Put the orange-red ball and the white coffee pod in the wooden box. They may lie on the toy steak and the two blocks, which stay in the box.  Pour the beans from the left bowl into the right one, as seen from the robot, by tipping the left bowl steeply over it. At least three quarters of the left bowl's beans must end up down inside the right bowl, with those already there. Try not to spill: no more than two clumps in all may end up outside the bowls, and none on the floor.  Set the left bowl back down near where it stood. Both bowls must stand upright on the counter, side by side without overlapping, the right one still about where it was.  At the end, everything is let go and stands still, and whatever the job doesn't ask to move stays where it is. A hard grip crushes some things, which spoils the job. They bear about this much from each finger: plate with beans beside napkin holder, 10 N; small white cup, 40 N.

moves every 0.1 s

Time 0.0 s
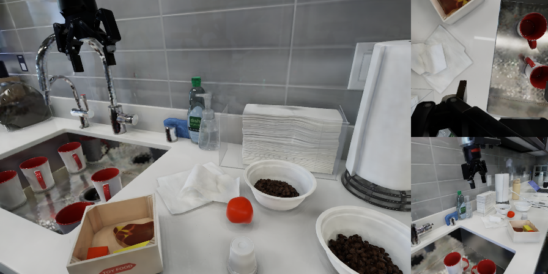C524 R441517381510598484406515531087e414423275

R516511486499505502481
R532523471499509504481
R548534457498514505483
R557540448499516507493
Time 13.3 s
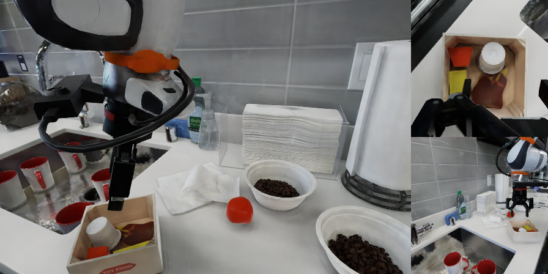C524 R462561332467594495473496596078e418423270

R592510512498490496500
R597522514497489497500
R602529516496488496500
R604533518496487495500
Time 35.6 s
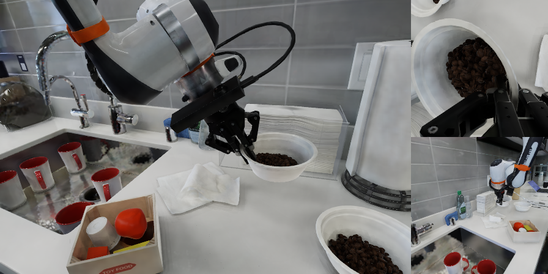C524 R524564360551586492416551518007e442429298

R499501496497500502500
R499500496497500502500
R500500497
R500499499
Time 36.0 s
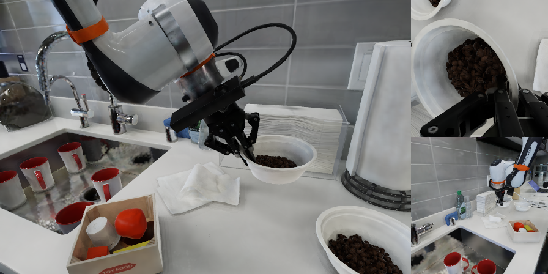C524 R523564359549586490415550516007e442429298

hold
hold
hold
hold
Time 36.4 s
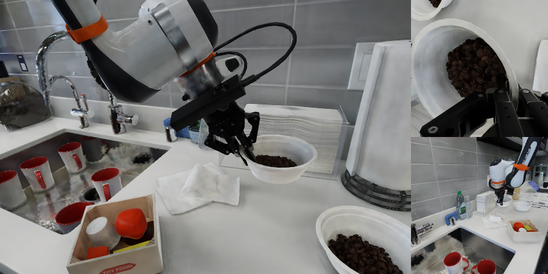C524 R523564359549586490415550516007e441429297

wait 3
R501497488497496502500
R502495475493492504500
R502491457489488506500
R501487445487485508500
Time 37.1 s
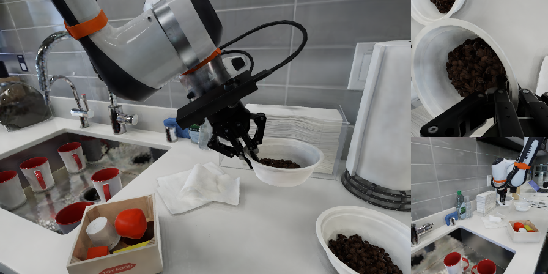C524 R525563353547588487412547505007e440428295

R499485437485483509500
R498483435484482509500
R501483436482482509500
R503484439481481509500
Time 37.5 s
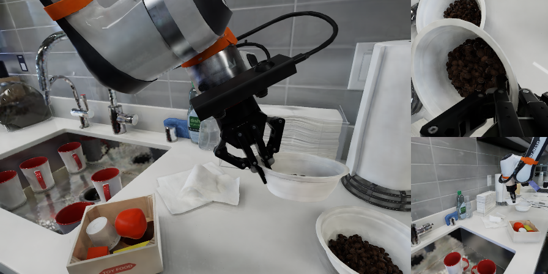C524 R527558333541588478409538481007e436425287

R510486445479481508500
R515489450478482506500
R521491456476483505500
R527491459475482503500
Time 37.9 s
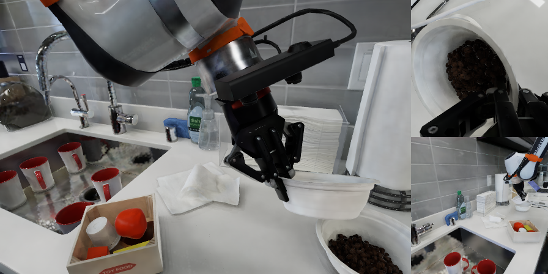C524 R530555317539585465412523458007e434424283

R532491463474482502500
R536492465474482501500
R535494470474484501500
R534496475474484500500
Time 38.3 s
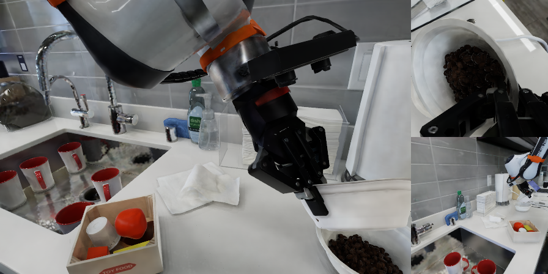C524 R537550306545574450421507439007e435425284

R532497482475485499500
R530498488475486498500
R527497494476487497500
R524497499477487496500
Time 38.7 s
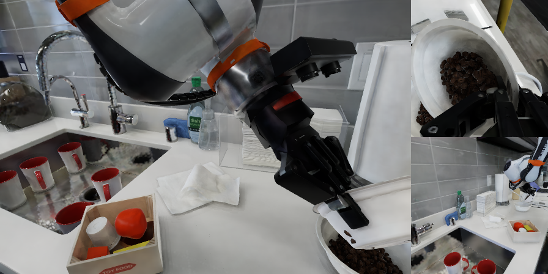C524 R543548299552560440429491430007e439426288

R521497503480488496500
R519497504482489496500
R517497505484490495500
R516496505485490495500
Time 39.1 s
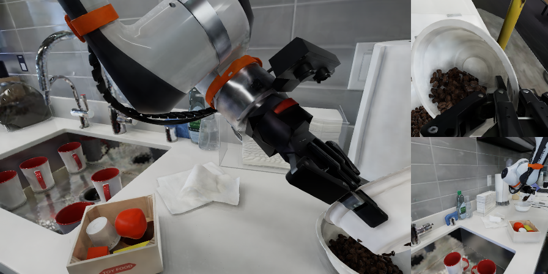C524 R546546298560547435436480426007e442428292

R514497507485491495500
R512498508485492495500
R510500511485494495500
R509502514485495494500
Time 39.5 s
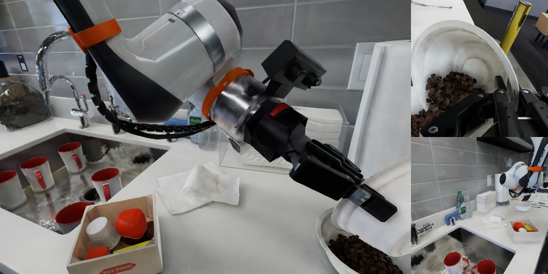C524 R547543298565534432439471427007e444429295

R509503517486496494500
R509504519486496494500
R509505520486497494500
R508506520486497493500
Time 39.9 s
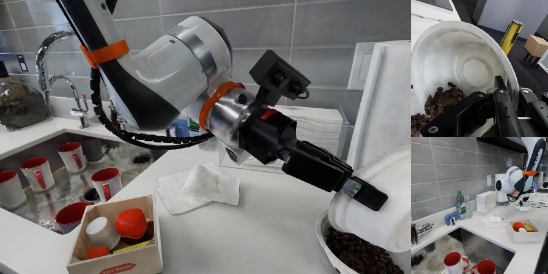C524 R547542300567521429438463431007e447432301

R508506520485497493500
R507506521485497493500
R506507522485497493500
R506507522485497493500
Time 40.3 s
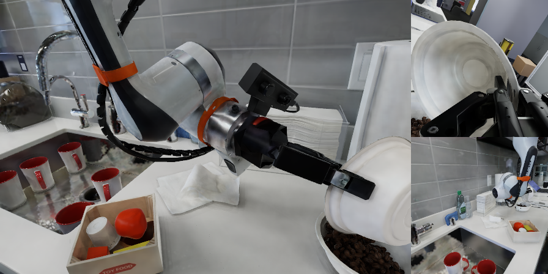C524 R546541304568507427437455437007e451437309

R507507518489497495500
R508508514494498496500
R509507510497498497500
R508505508499498498500
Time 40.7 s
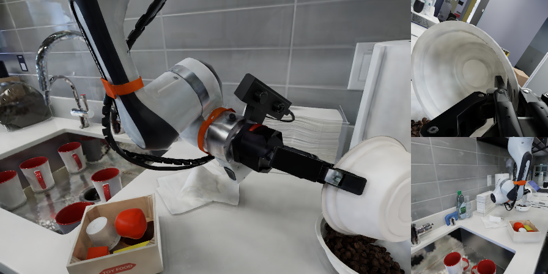C524 R546542306568500427436452440007e453441314

R507505507
R507505506
R506505506
R505504505
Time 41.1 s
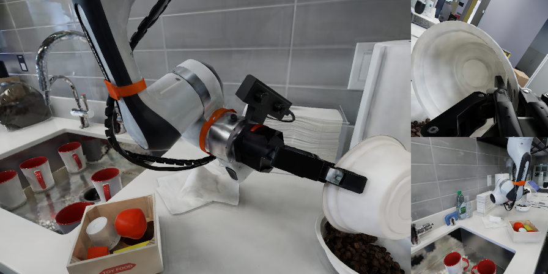C524 R547543308569499428436452440007e453441315

R504503502
R502502500
hold
hold
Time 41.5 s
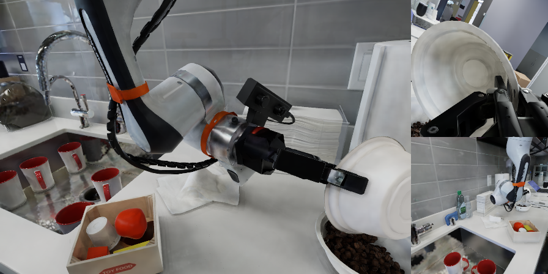C524 R548543308570498428436453439007e454442316

hold
hold
hold
R501499494508499502500
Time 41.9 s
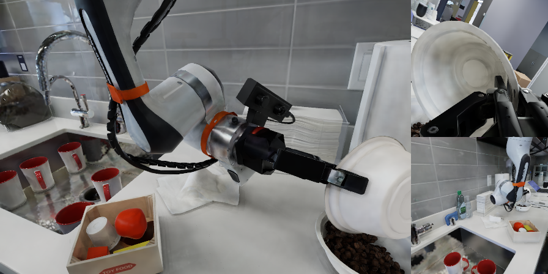C524 R548543308570498428436453439007e454442315

R503497488516498504500
R502495481527498506500
R500491474535499508500
R493491475541503509500
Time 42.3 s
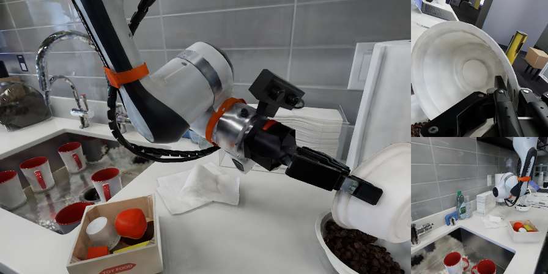C524 R551545305570519431438467429007e450436307

R486492480543506509500
R476498491543510508500
R469505500542514507500
R463510513541517506500
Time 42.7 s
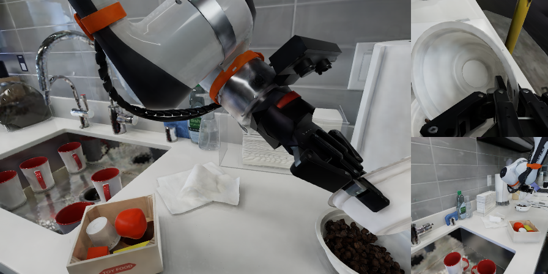C524 R548545303560552439432493427007e442427291

R462514521540519504500
R459514531539520502500
R457513537539521500500
R455512545538522498500
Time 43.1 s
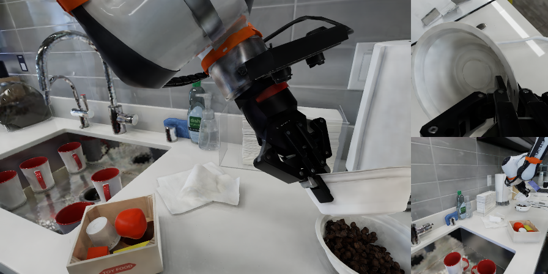C524 R538550313548574454419519445007e437425286

R454511551537523497500
R458513559535523495500
R463516564533524494500
R472521568530524493500
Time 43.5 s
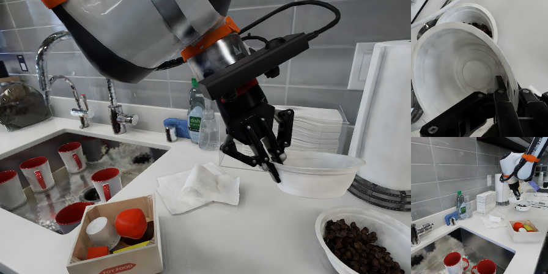C524 R528554331545585472411539475007e434425286

R480525571526524492500
R488534571523523493500
R496540572521521492500
R504548558515516494500
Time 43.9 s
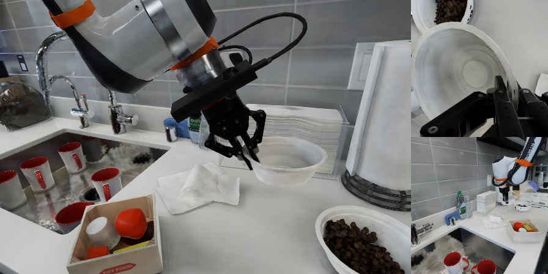C524 R523561351548586482413549506007e439427294

R508555544510511496500
R510552528506506498500
R511545518503503499500
R510533511
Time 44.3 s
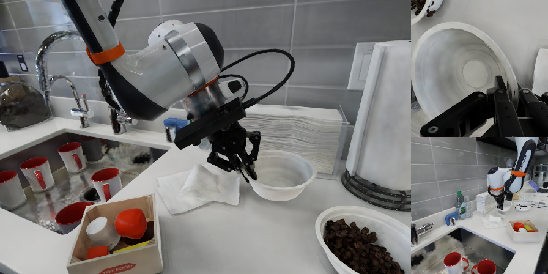C524 R524576358548586484415550516007e448434305

R509523509
R506514508
R504509507
R503505506
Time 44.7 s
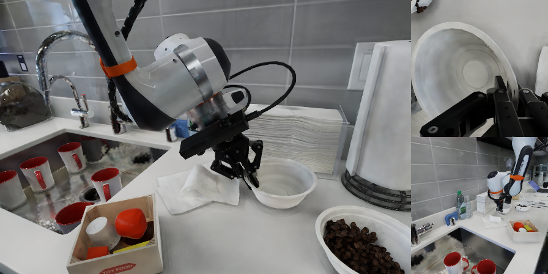C524 R526580359548586484415551516007e451437309

R502503505
R502502504
R501502504
R501502504
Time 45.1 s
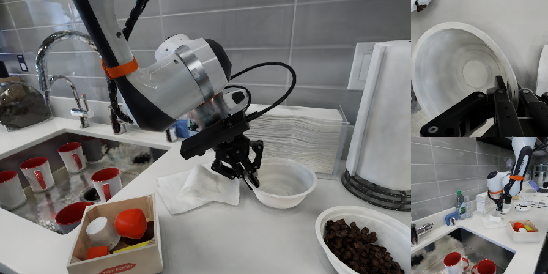C524 R526580359549586484415551516007e451437309

R501502503
R501502502
hold
hold
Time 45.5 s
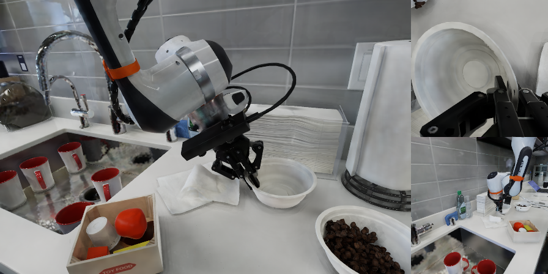C524 R526581360549586485415551516007e451437310

hold
hold
R499499500500500500525
R499499500500500500525
